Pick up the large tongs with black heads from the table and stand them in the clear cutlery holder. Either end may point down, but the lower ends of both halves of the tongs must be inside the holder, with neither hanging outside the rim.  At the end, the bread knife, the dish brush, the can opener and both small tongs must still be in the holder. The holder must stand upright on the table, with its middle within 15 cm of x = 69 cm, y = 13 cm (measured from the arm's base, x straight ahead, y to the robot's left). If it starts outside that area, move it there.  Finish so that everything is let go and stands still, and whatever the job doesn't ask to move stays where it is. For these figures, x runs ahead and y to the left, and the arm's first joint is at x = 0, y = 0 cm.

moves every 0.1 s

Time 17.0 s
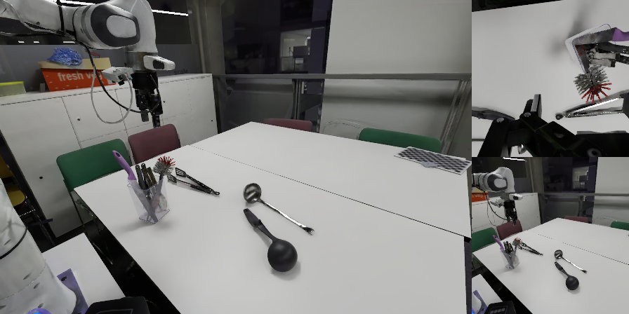C525 R426553423492600500433495574088e364475324

R496507500500492500460
R492514500501484499460
R489521500501477499460
R488525500502473498460
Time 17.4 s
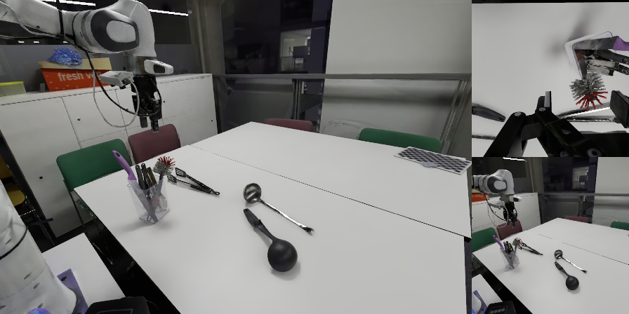C525 R423556423491600499423494564062e364475324

R489526500502472498464
R490525499502471497473
R490524498502471497482
R491523497502471497491
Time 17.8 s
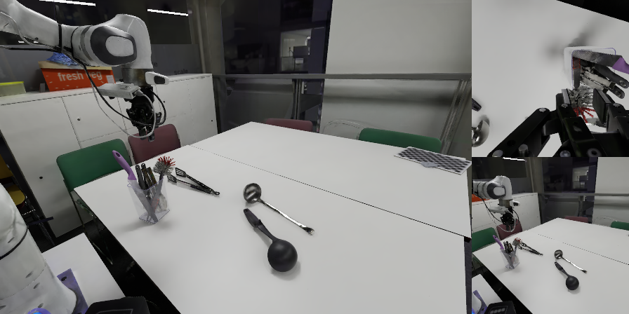C525 R419563424492600498410494544031e364475324

R491523497502471497500
R491523497503471497500
R491523497503470497500
R491523497503470497500
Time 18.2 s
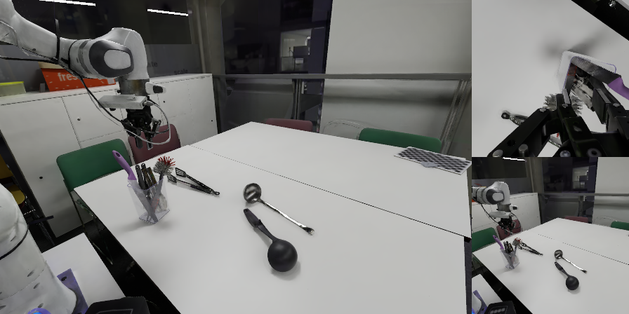C525 R416570424494600497402494516030e365475323

R491522496503471497500
R491522497503471497500
R491522497503471497500
R491522497503471497500
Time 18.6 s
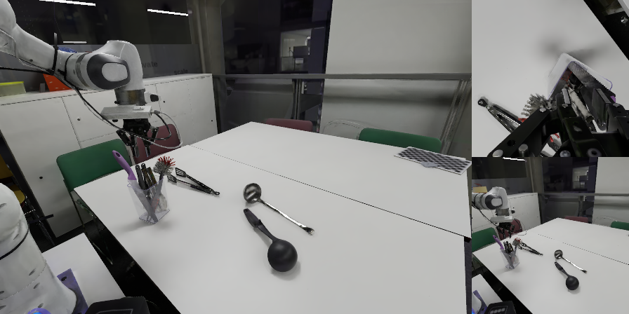C525 R411579424496600497401496484030e365475323

R490522497503471497500
R491522498503470497500
R491522498503470497500
R491523498503470497500
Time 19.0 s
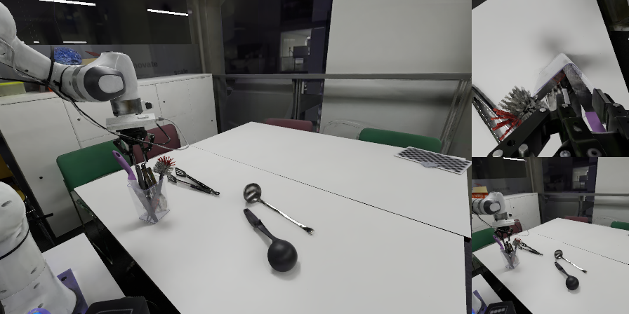C525 R408586424498600498410498457030e366475322

R491523499503471497500
R491524499503471498500
R491524500502471498500
R492524500502471498500
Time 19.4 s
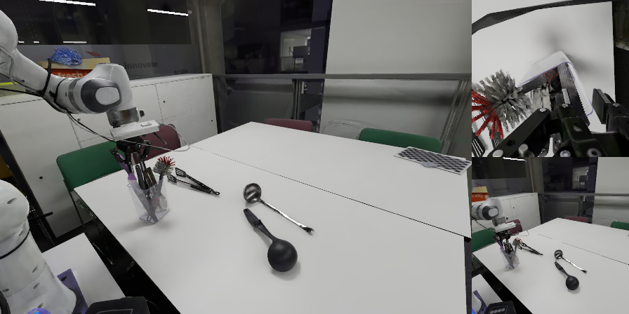C525 R404592423500600500423499436030e367475323

R492523501502472498500
R493520501502475498500
R495517501502479498500
R498511501502485498500
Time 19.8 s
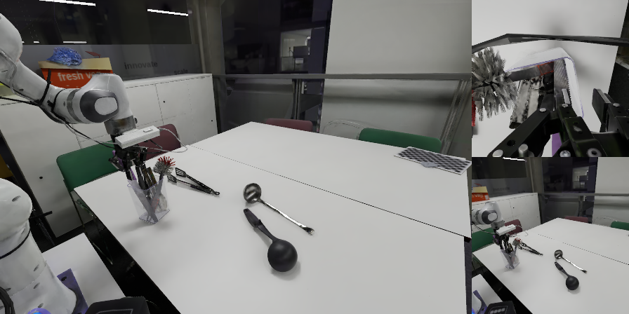C525 R401599423501600500443501418030e369475325

R500508502502488499500
R500507502502488499500
R500508502502488499500
R499509501502488499500
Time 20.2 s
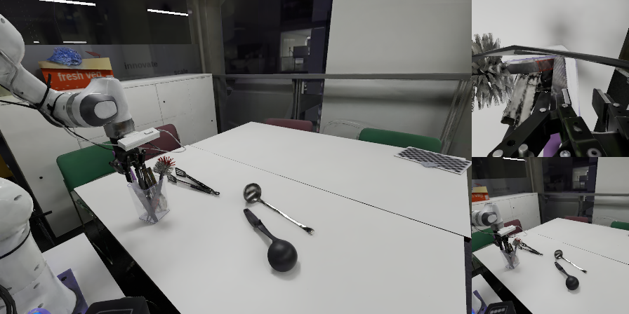C525 R399601423501600501452501412030e369475325

R499509501502488499500
R499508501502490499500
R501505501502493499500
R502502502502496499500
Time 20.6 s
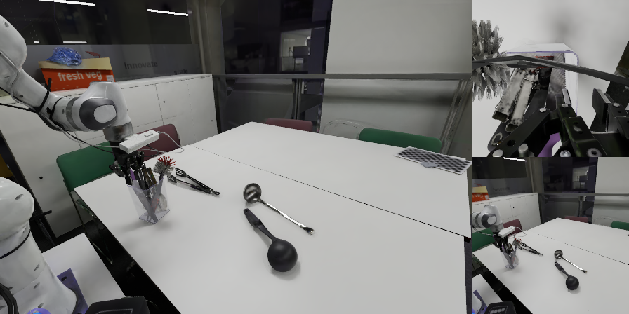C525 R398603423501600502459502409030e370475326

R503500502502497499500
R503500502
R503500501
R503500501
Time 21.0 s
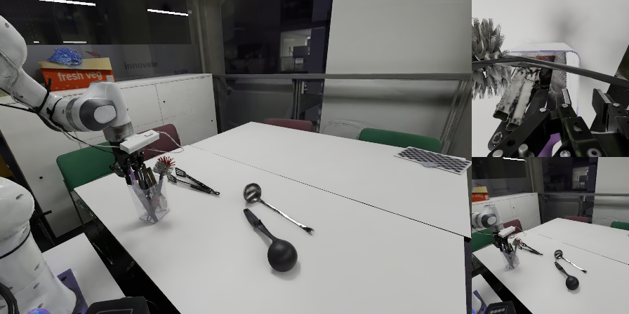C525 R399603424501600502460503408030e370475326

R503500501
hold
hold
hold
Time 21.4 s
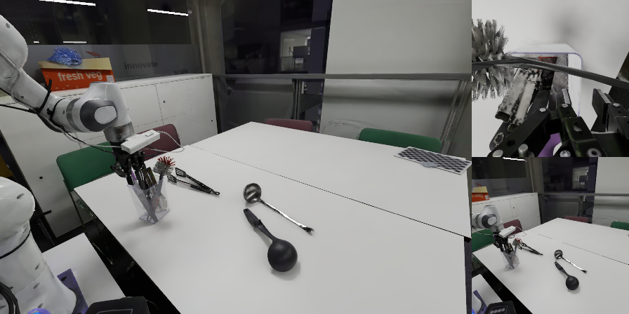C525 R399603424501600503461504408030e370475326

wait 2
R499510499500501500500
R499519499
R499523498499502500500
R499525499
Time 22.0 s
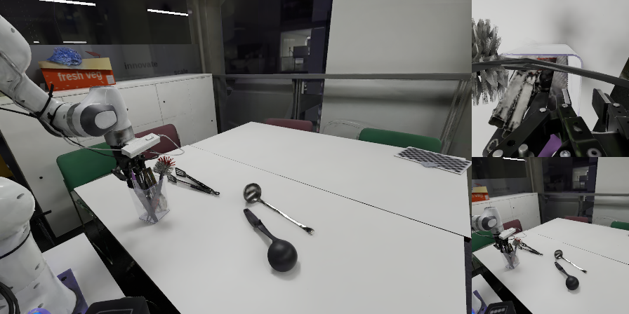C525 R399606423502600504461504408030e371475328

R499523501
R500520502
R500517502
R500514502
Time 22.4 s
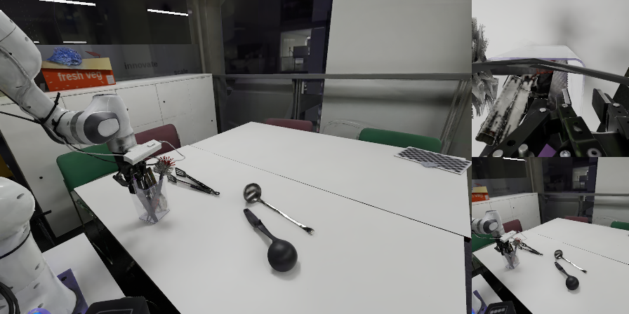C525 R399613423501600503461504408030e373475333

R500513502
R500512502
R500512501
R499510501
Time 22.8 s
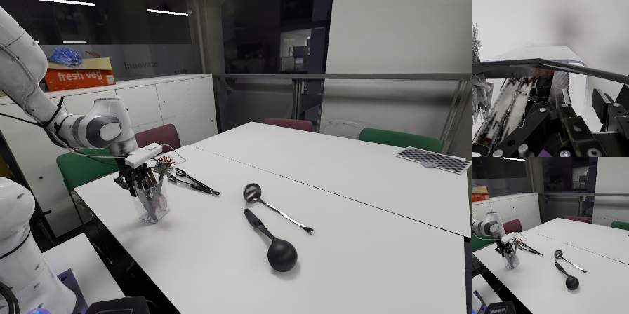C525 R399616423501600503461504408030e373475336

R499507501500502500470
R499504501500502500470
R499502501500502500473
R499502501500502500482
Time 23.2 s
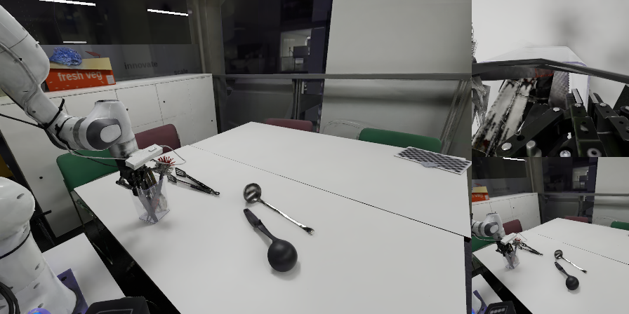C525 R399617423501600503461504408009e374475337

R499501501500502500491
hold
hold
hold
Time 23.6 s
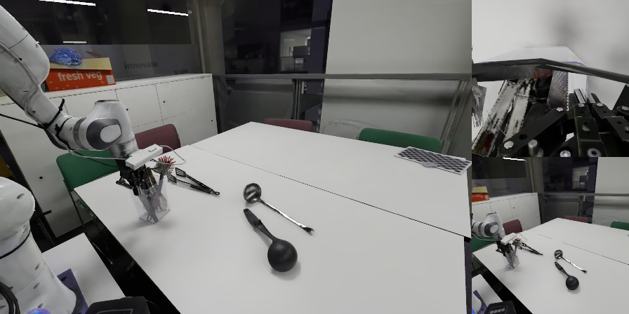C525 R399617423501600503461504408004e374475337

hold
hold
hold
hold
hold
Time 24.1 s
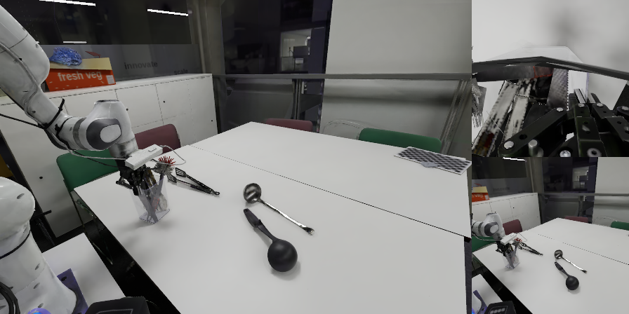C525 R399617423501600504460504408004e374475337

hold
hold
hold
hold
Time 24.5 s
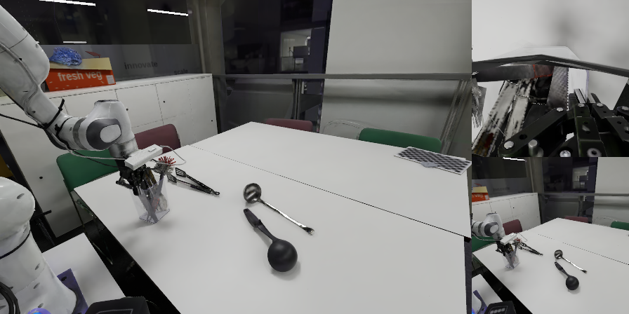C525 R399617423501600504459504409004e374475337

R502491502
R503480503
R505469505
R507458506
R515452513500501499497
R523448520501503499497
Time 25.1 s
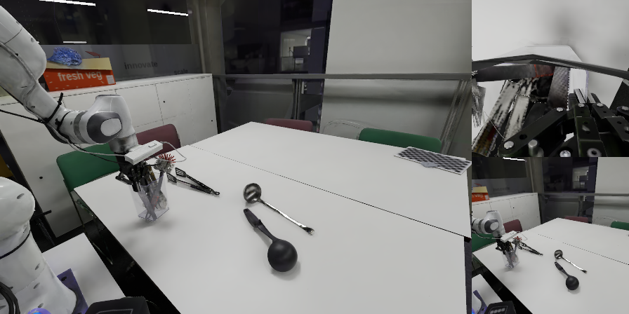C525 R400612425501600502459502409004e373475336

R534456528502505499497
R541465532502507499497
R542475531501507499497
R544483533500507499497
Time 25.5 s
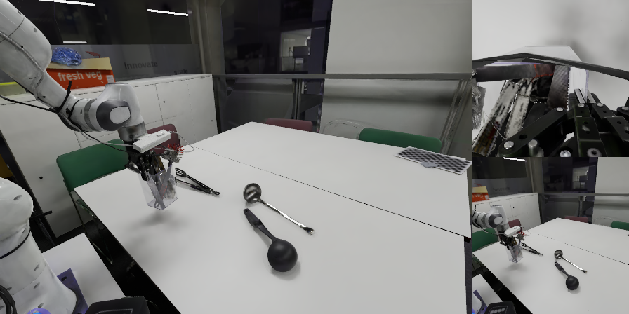C525 R408605432502600504453504412004e374475337

R545487536499507500497
R542487535499506500497
R544486537499507500497
R545485539500507500497
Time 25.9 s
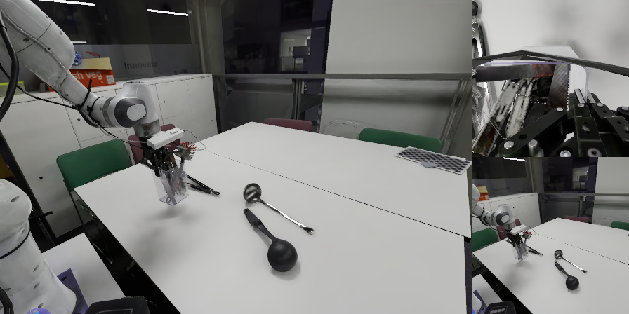C525 R418606440502600503447503415004e379477347

R543484536500507500497
R544484537500507500497
R544484538500508500497
R541484536500507500497
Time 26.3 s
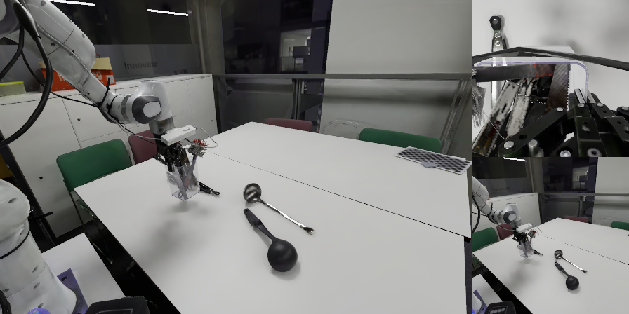C525 R427606447502600503441504419004e383479355

R543484537500507500497
R544484538500507500497
R542483536500507500497
R543483537500507501497
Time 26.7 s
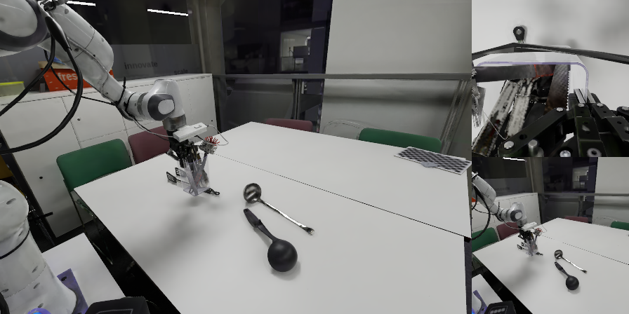C525 R438607457503600502435504424004e388484364

R543482538500508501497
R541482537501507501497
R542482538501508501497
R542482539501508501497
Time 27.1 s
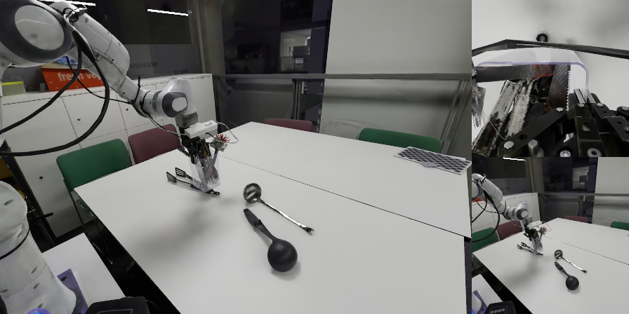C525 R448607466504600501429504429004e393489372

R540482537501507501497
R541482538501507501497
R542482539501508502497
R538481535501507502497
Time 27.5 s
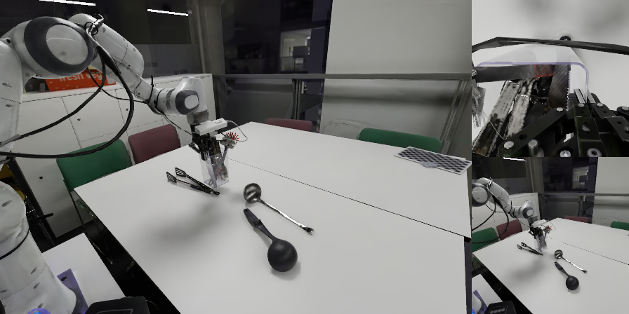C525 R457607473504600501425504434004e397495378

R537483535501506501497
R536486534501506501497
R529494529501504501497
R523501523501503501497
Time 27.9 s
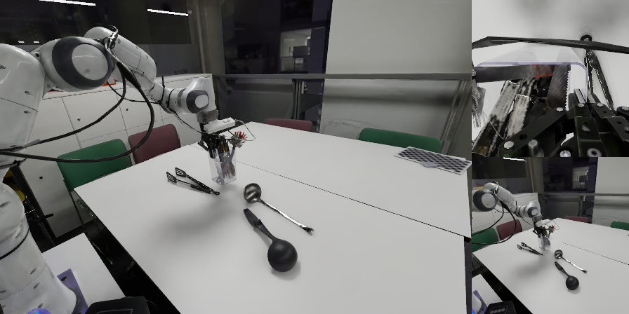C525 R466609481504600501421504439004e403504385

R516506517
R511506512
R508501510
R508496510
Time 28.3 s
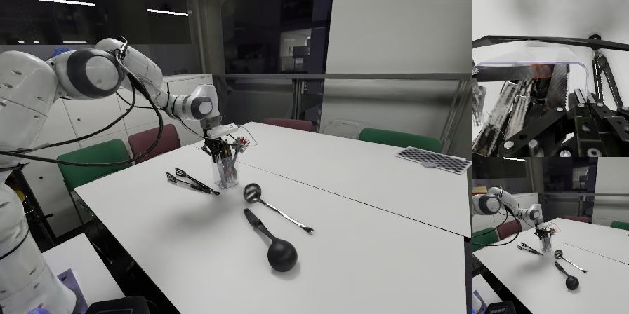C525 R468616482504600499420503440004e405509388

R507496509
R507499508
R507502507
R507503507
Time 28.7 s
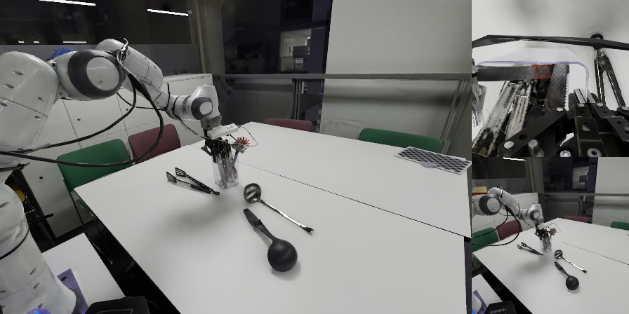C525 R468616483504600500420503440004e405509389

R506505507
R506506507
R505505506502500501527
R505505506502500501527
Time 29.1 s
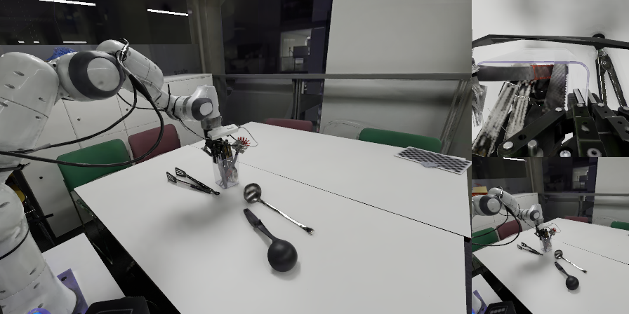C525 R469617483504600500420504440010e405510389

R505505506502500501525
R504501505502500502516
R504496504501500502507
R504494503
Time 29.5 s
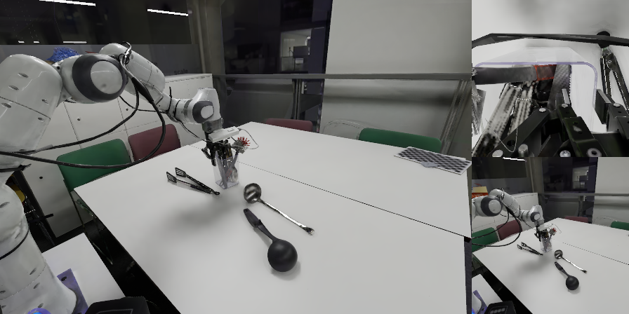C525 R469619485504600502419504441031e406511390

R502495501
R500497499
R498500498
R498501498
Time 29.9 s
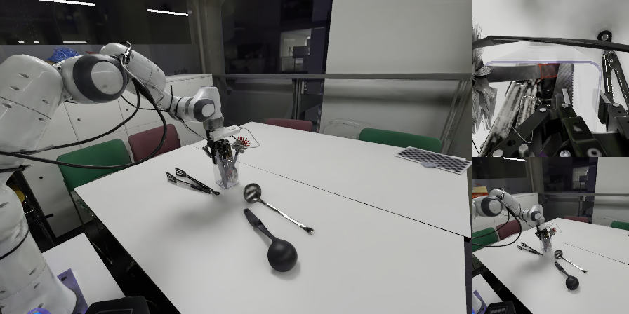C525 R470618485503600502420504441030e406512390

R498501499
hold
hold
hold
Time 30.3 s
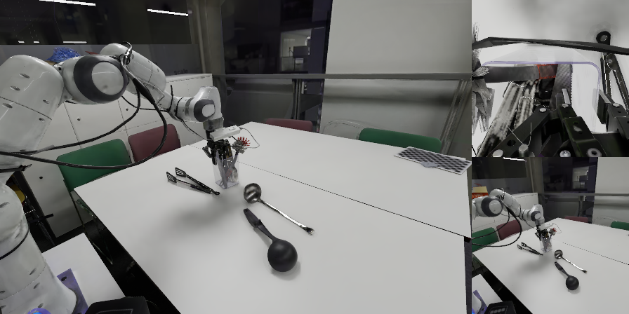C525 R470618485503600501420503440030e406512390

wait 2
R500482500
R500464500
R494449496500499499540
R488440491499498498540
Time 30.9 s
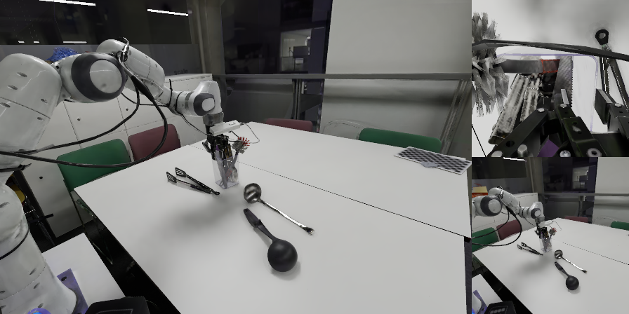C525 R470610486503600502420503440037e405510389

R474453482496497496540
R463469474493496494540
R454487468491495492538
R461497469492497493529
